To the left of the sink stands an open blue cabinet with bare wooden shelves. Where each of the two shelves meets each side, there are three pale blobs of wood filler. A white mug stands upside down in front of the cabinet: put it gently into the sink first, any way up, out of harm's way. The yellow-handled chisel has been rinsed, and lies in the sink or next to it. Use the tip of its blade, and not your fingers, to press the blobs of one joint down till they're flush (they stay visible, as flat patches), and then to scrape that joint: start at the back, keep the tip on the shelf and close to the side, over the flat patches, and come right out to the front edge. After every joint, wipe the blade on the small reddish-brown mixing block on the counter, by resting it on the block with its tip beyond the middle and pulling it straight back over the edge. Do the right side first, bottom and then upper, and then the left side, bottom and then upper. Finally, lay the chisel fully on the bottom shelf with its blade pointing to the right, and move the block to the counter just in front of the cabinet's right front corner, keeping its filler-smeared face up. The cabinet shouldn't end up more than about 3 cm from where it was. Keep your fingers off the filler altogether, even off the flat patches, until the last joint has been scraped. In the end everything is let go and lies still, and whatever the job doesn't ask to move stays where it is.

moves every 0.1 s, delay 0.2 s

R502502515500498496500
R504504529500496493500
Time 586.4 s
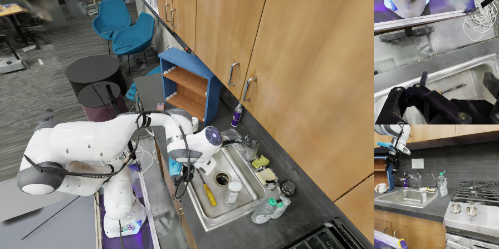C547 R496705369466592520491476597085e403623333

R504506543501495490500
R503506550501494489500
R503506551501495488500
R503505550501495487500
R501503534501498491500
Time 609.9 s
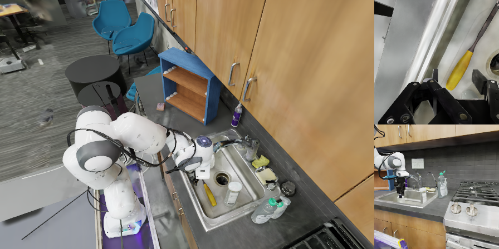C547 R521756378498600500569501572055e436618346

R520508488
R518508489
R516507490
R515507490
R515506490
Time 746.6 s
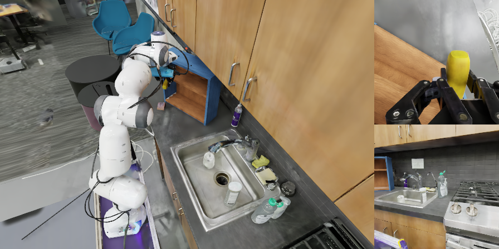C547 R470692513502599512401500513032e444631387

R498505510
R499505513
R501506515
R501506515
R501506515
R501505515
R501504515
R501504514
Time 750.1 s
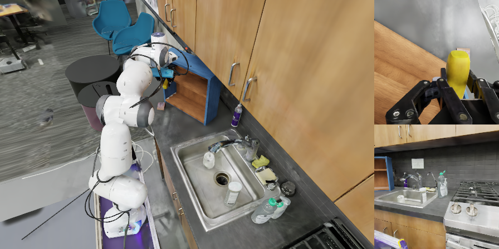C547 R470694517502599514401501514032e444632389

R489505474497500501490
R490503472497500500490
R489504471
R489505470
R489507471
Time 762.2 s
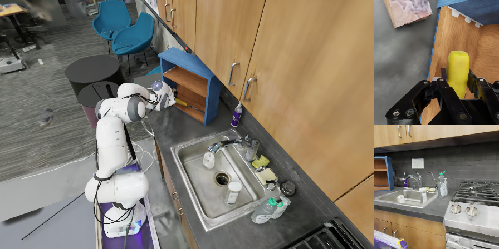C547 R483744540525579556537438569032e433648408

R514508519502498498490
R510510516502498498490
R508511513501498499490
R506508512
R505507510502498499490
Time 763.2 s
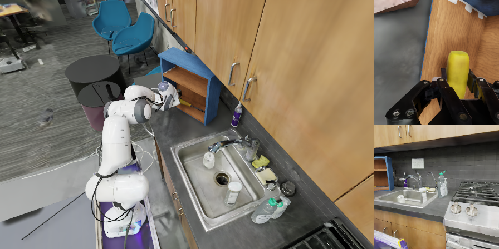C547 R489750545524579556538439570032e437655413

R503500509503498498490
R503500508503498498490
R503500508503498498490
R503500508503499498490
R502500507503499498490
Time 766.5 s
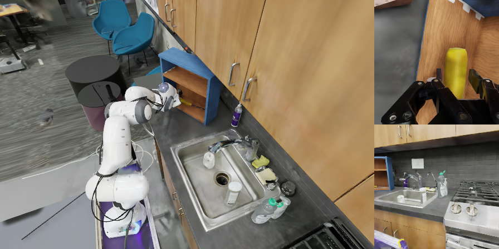C547 R490751547525577558535436569045e437657414

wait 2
R495491490
R490482481
R484473473
R480467468500499500500
R476469467498493497500
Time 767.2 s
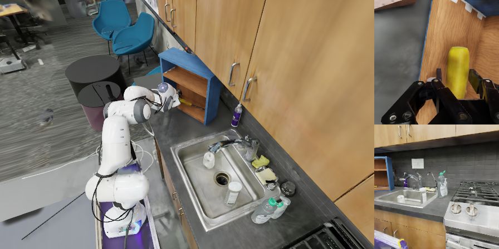C547 R489749545525578558535437569045e436655412

R473473467497487494500
R473481473496482491500
R474487479495479489500
R475491485495477487500
R475493489495476487500
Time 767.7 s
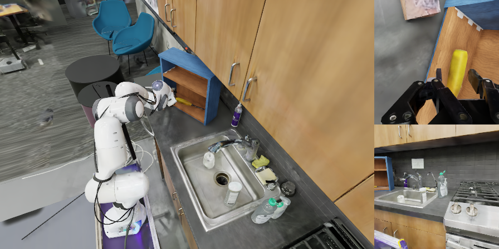C547 R480740535522579557524439575045e431643403

R475493491495476487500
R475492492496476487500
R475492493496476487500
R476491493495476487500
R477492494495475487500
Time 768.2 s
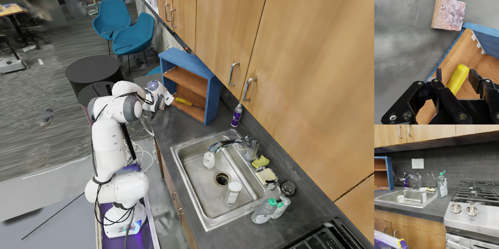C547 R471739530518581556492444583045e431638398

R478493495495475487500
R480495497494475488500
R483496499494476488500
R488497503494476487509
R490498506494476487509
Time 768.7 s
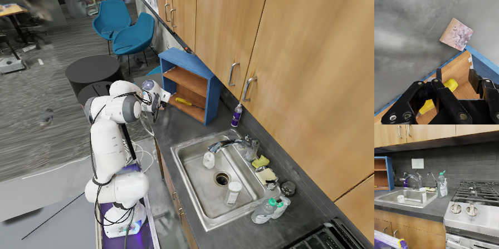C547 R462738528514582555459454579045e431635395

R492500510494476487513
R494501515494476487505
R496501519495476487511
R497502522495476487506
R498505524495476487512
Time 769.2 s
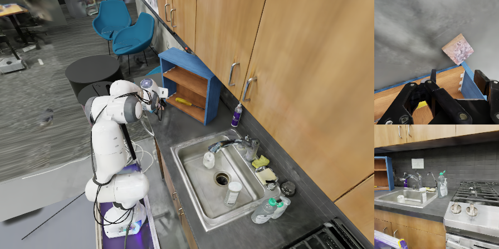C547 R456739527510586551429471564060e432635395

R498507526495476487507
R501506524497483490506
R501506525497484491506
R501505524497485491506
R501505523497485491506
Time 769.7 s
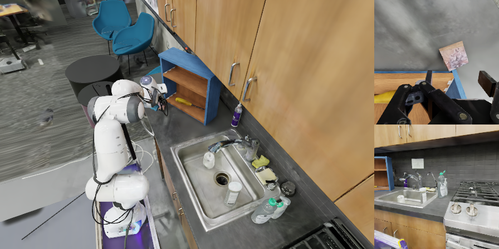C547 R454741529509588547413484546072e434636396

R501505524497485491507
R501505523497484491506
R501505524497484491505
R503504522499489493500
R504503520500493496500
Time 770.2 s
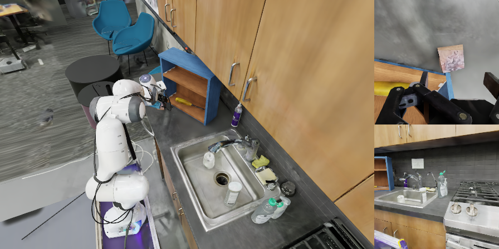C547 R452742532509589544404495529085e434639399

R505502517501496498500
R505502516
R505501515
R505501515
R504500514
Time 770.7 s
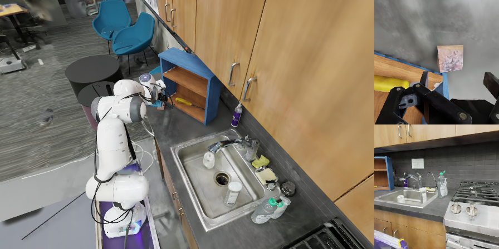C547 R452743534509590543402499522085e434640400

R503500511
R501499507
R500499503
hold
R499499498
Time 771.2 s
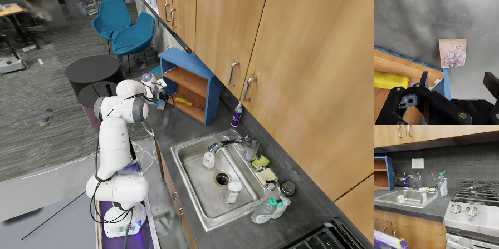C547 R453743537509589544402500521085e436642402

R499499497
R500499497
R500499497
R500499497
R500499497
R500499497
R500499497
R500499497
R500499497
R500499497
R500499497
R500500497
R500500498
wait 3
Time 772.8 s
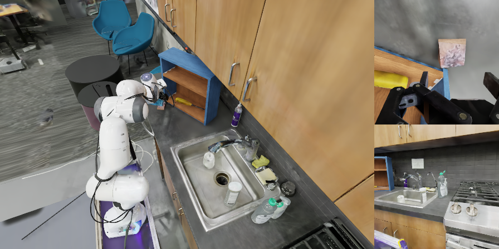C547 R453743537509589544402500521085e436642402

hold
R500511504500498500500
R500522508500496500500
R500532512500494500500
R500537517501493500500
R500530519502494500500
R500527522503496501500
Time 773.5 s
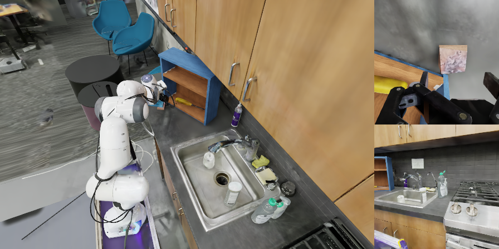C547 R453748536509590542402501519085e436643403

R500523523504497501500
R499520523504497501500
R500516521504498501500
R500514521504498501500
R500513520504498501500
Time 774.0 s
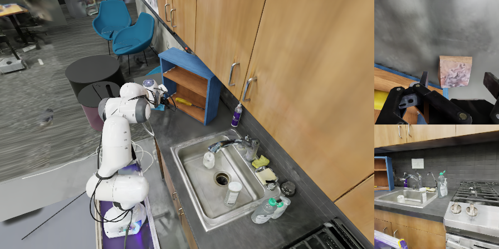C547 R453756537508591542401501516085e437648407

R500513519504498501500
R500514519503498501500
R500514519503498501500
R500514519504498501500
R500511518504498501500
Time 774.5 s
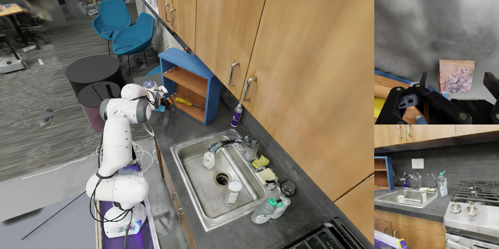C547 R453760538508591542401501516085e437650409

R500508517504498501500
R500506516504498501500
R500504516504498501500
R500504516503498501500
R500505513
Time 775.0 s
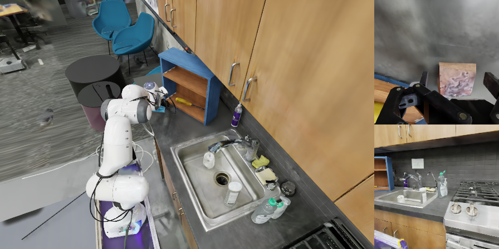C547 R453762540507590543401501515085e437653411

R500504510
R500502506
R500500503
hold
R499498498
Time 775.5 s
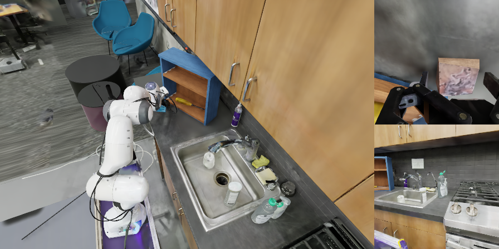C547 R453763543506589544401500514085e438655413

R499499497
R499499497
R500499497
R500499497
R500499497
R500499497
R500500497
R500500497
R500499497
R500499497
R500499497
R500500497
R500500497
R500500497
R500499498
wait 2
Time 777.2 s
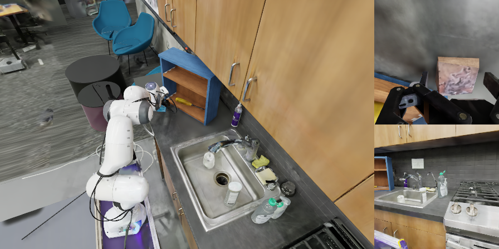C547 R453763543506589545401500514085e438655413

hold
hold
hold
R500501500500500500460
R500500500500500500460
R500500500500500500460
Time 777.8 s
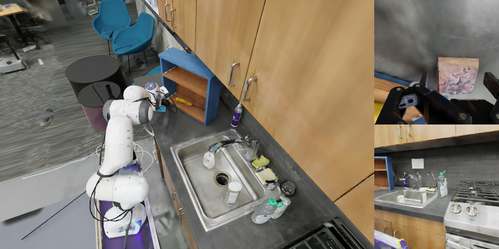C547 R453763543506589544401500514082e438655412

R500500500500500500460
R500500500500500500460
R500500500500500500460
R500500500500500500460
R500500500500500500460
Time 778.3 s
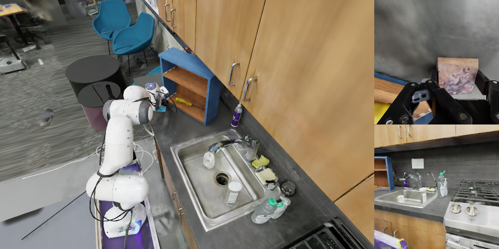C547 R453763543506589544401500514059e438655412

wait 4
R500485500
R501471499
R512467490500503499490
R523469480500505499490
R523480477500506499490
R527490471500507500490
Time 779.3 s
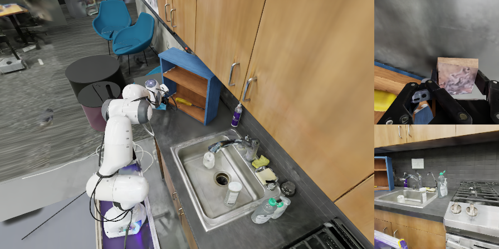C547 R455757543507589545401500515059e438652410

R529497469500507500490
R528499471501507500490
R531498471502508500490
R533497471503508500490
R531496473503508500490
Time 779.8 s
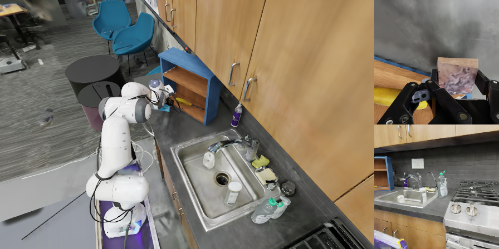C547 R467754531511590542403501524059e438645404

R532496472503508500490
R533495471503508500490
R531495474503507500490
R533495473503507499490
R534495473503507499490
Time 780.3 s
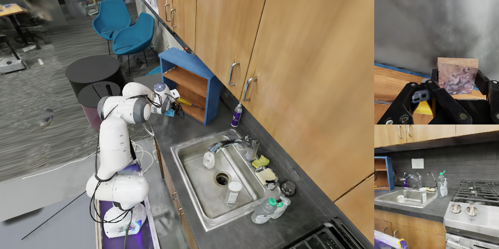C547 R480754520515590540406500534059e440640400

R532496475503507499490
R533496474503507499490
R534495474503507499490
R532495476503506499490
R534495475503506499490
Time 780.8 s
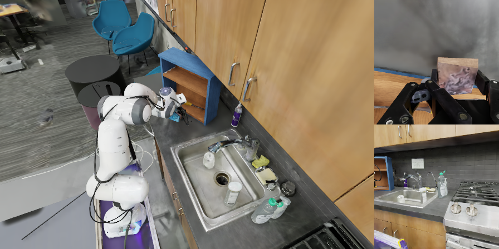C547 R491754510518591538410500543059e441637396

R535494474503507498490
R533494476503506498490
R534494476503507498490
R535494475503507499490
R533494477503506498490
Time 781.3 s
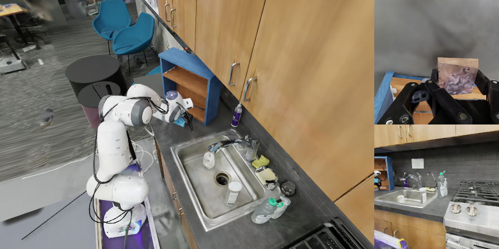C547 R504754498522591536415501552059e444635392

R535494476503506498490
R536494475503507498490
R534495478503506498490
R534498480503506498490
R532501484503505498490
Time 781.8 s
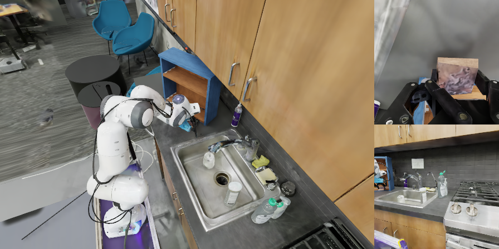C547 R515754488525591534419500559059e446633390

R530503487503505497490
R522502494503503497490
R516507502503501497490
R512510508503500497490
R511513512503500497490
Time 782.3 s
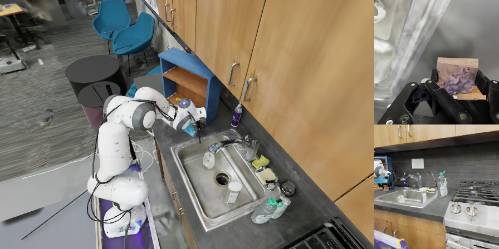C547 R525756480527591532424500565059e449633389

R511514513503500497490
R512513514502500497490
R512511515502500497490
R513509515503499497490
R512509515503499497490
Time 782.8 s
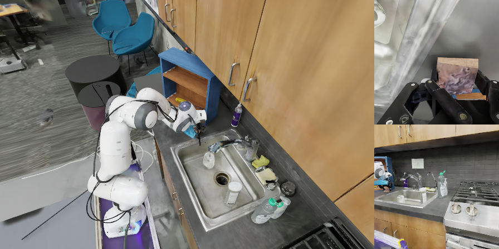C547 R525760479527591532424500565059e450635390

R512509515503499497490
R512506514503500497490
R512504515503500497490
R511502515503500497490
R511501515503500497490
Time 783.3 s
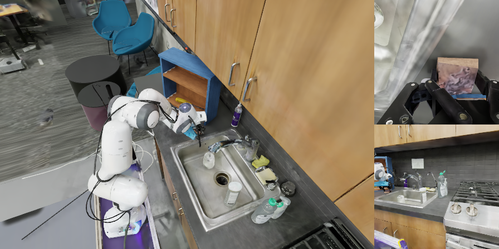C547 R525763479527591532424500565059e451636392

R511500514503500497490
R511500514503500497490
R509501512502500498490
R507502508
R504502505
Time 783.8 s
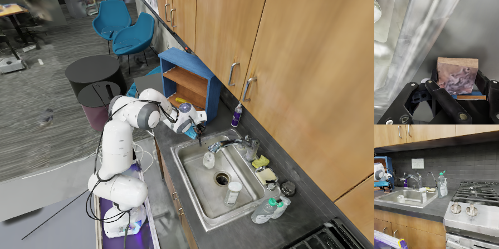C547 R527763482529590534424500565059e452637393

R501500502
hold
R498499499
R498499498
R498499498
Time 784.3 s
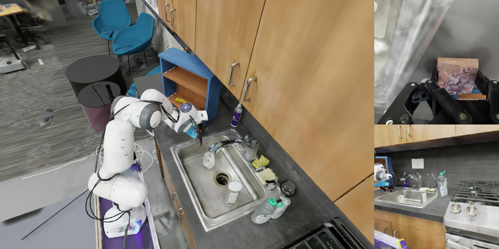C547 R528763483529589534424500565059e453638394

R498499498
R498499498
R498499498
R498499498
R498499498
R498499498
R498499498
R498499498
R498499498
R498499498
R498499498
R499499499500500500526
R499499499500500500526
R499499500500500500526
R500500500500500500519
R500500500500500500510
hold
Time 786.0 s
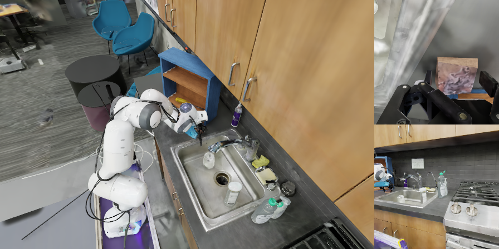C547 R528763483529589534424500565080e452638394

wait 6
R498487497
R495473494
R491459489
R486449485
R479440478
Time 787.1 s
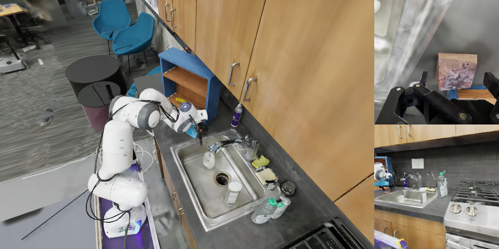C547 R528759483530589535424501565085e451636392

R475435473
R471432468
R469431466500501503500
R475452472500501503500
R483473480500501503500
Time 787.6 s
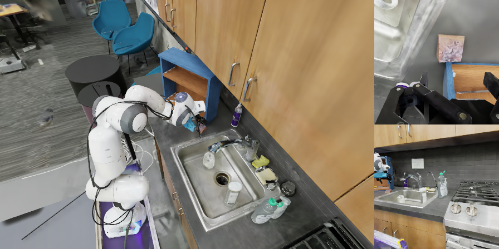C547 R522734476532588535423502564085e443625376

R490490488
R496499494
R498501499
R500500500
R502499501
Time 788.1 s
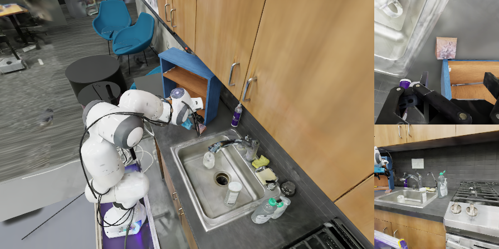C547 R518727471529589536423499564085e443620362

R503498500
R503498501
R503498501
R502498502
R502498502
